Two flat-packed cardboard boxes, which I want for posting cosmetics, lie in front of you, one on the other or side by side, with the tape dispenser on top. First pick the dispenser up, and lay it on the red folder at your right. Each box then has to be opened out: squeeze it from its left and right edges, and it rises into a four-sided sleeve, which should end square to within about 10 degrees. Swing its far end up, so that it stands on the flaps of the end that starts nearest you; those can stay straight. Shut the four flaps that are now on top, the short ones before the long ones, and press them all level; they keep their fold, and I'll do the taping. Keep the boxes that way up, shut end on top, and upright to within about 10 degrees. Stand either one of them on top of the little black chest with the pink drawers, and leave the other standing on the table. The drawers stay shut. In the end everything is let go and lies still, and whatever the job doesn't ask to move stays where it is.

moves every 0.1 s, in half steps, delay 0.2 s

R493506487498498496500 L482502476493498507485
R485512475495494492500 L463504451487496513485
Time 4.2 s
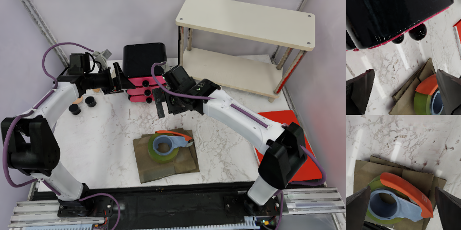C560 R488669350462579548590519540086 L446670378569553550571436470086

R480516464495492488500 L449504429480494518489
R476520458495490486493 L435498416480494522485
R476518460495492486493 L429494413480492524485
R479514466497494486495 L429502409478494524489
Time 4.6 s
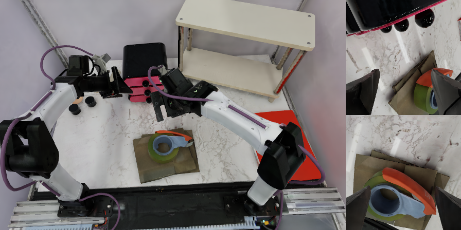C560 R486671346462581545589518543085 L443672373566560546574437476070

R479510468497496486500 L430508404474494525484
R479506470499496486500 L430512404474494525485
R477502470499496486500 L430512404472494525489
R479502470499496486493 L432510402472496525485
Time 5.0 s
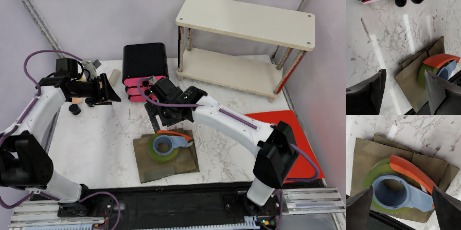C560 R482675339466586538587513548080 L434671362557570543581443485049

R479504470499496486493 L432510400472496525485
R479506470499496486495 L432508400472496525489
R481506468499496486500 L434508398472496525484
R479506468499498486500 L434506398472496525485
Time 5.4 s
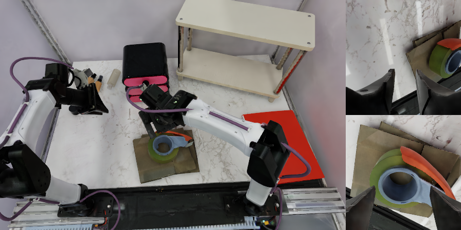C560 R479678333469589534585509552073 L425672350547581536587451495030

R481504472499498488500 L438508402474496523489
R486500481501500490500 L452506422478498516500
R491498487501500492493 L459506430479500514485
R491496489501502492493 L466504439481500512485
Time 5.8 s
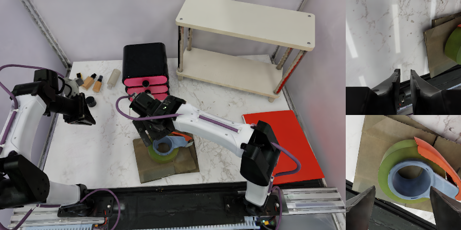C560 R475680327473592530583506556073 L416672339537588529592461503015

R489496491503502494495 L468504443483500512492
R489496491503500494500 L471500447487500511500
R493496493503500494500 L477500452489500509500
R494494497504502496500 L480500458489500507500
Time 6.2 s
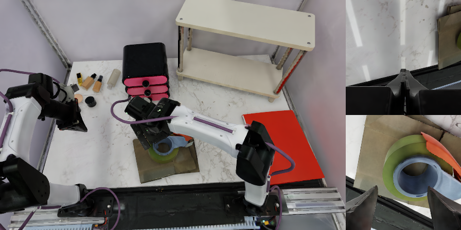C560 R474681324476593528582504558067 L411673332531592523594467507000

R494492499504502496500 L482500462488500505500
R492492499504502496500 L482500464490500505500
R492492499504502496500 L482500464490500505500
R492494499504502496500 L484500465490500505500
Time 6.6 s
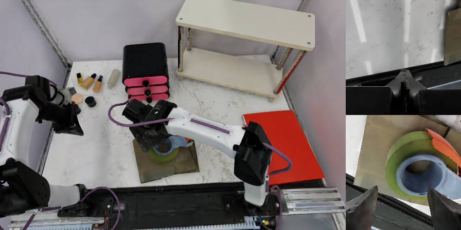C560 R473682322478594527581503559067 L408673329528594521595470508000

R496494500504502498500 L489500471492502503500
R496492502506504497500 L493500475494502501500
R496490504506504499500 L496500478
R497490506506504499500 L496498480
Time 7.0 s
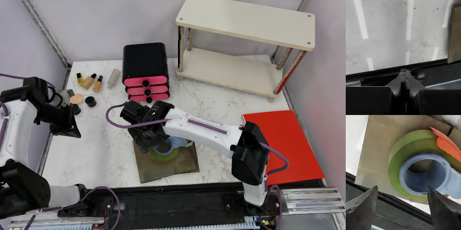C560 R473683321479594526580502559067 L406673327526595519596472509000

R499490506506504499500 L496498482
R499490506506504499500 L498498482
R499490506 L498498484
R496492504 L501498488
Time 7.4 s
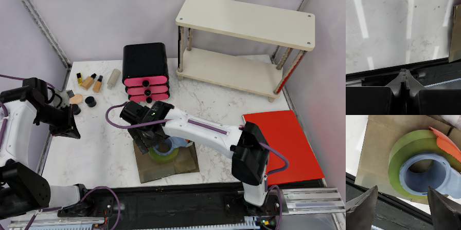C560 R473682321479594526581501559067 L406673326526595518596472509000

R498496502 L499500494
hold
hold
hold
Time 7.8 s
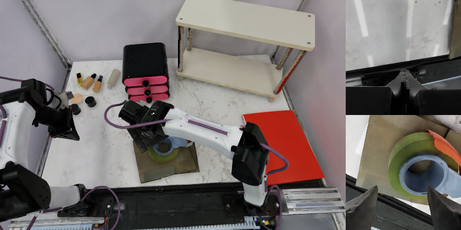C560 R472681322479593529582500558067 L406673324526595517596472509000

hold
R498524498
R496544498
R494562499
R494568497
R492560501
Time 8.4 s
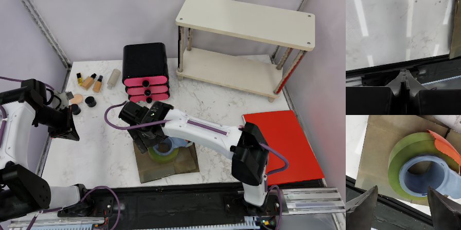C560 R472683322480594529582500558067 L406673324526595517596472509000

R490538503
R488530503
R490528503
R494532501
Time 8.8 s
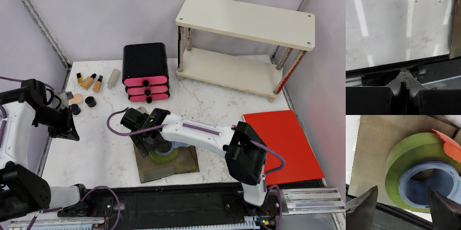C560 R472691321481594528581499558067 L406673324526595517596472509000

R496534500
R498534500
R496532500
R498530498
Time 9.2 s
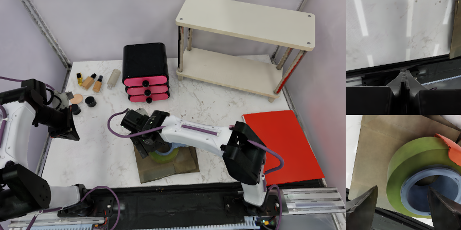C560 R471693321480594528582500558067 L406673324526595517596472509000

R498524498
R500520500
R502516500
R502514500
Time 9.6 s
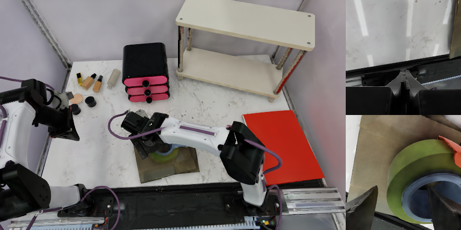C560 R471696321480594529581500558067 L406673324526595516596472509000

R504514500
R504514500
R504512500
R502506500
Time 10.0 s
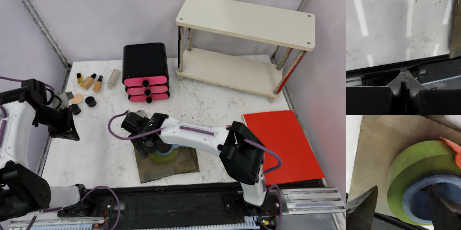C560 R471696321479594529581500558067 L406673324526595516596472509000

hold
hold
hold
R500500500500500500460
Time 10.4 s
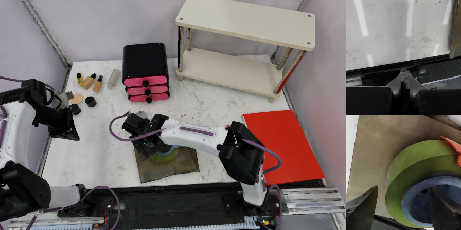C560 R471698321480594529581500558067 L406673324526595516596472509000

R502498500500500498460
R502498500500500498460
R502498500500500498465
R502496500500500500465
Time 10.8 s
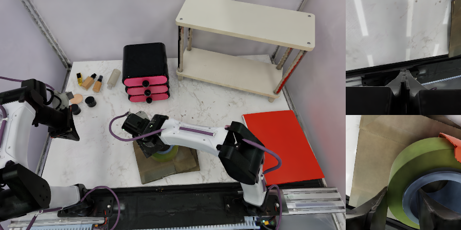C560 R471698321479594529582500558036 L406673324526595516596472509000

R502496500500500500465
R502468500
R502440500
R510416501
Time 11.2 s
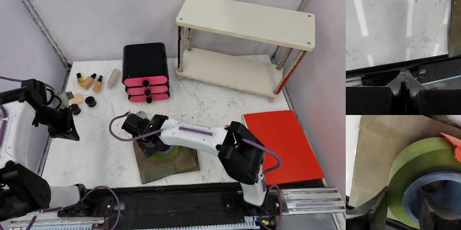C560 R471698321479594529582500558036 L406673324526595516596472509000

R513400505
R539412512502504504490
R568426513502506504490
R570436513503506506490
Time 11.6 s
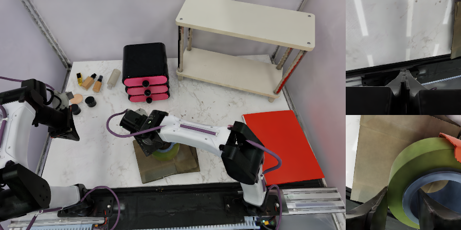C560 R472692320482595527582499558036 L406673324526595516596472509000

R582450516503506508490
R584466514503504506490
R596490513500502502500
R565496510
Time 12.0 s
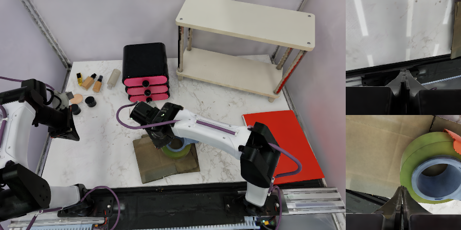C560 R482685323482594529585499553000 L406673324526595516596472509000

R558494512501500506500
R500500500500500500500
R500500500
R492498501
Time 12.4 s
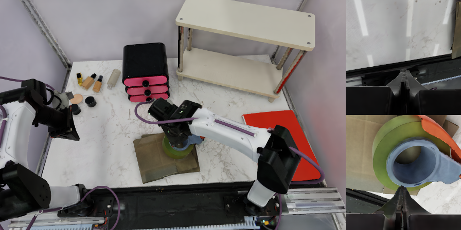C560 R495685325487595530587497550000 L406673324526595516596472509000

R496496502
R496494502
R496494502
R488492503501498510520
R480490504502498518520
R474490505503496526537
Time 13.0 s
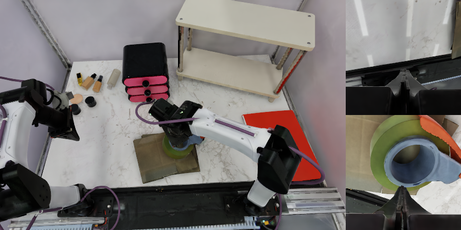C560 R495686324487595529587496550001 L406673324526595516596472509000

R468488503503492532521
R466484503504492538533
R463478508504492540521
R463486508504492536522
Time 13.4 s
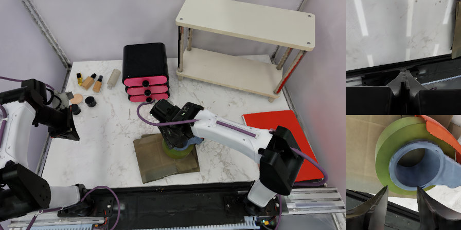C560 R493686324481594530586501551041 L406673324526595516596472509000

R464494506503490530509
R468512503502492522505
R472522503504492518500
R472530505504494516500
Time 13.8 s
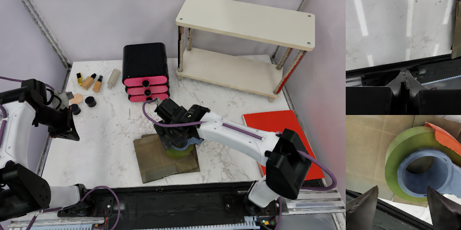C560 R490687325470590530585511551066 L406673324526595516596472509000

R472532505503494514500
R472530505503494512500
R474522505501494510500
R478522502499496508500
